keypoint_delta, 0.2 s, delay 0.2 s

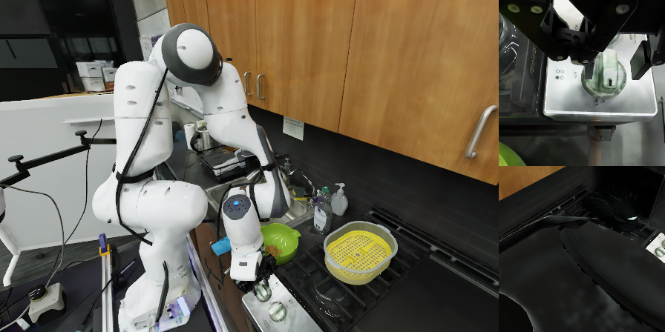R 3 677 486, 14 99 9, -83 17 -53, 43. Camera 912, -2 46 89, 100 4 0

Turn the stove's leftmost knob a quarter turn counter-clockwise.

R502487502496502497503500502
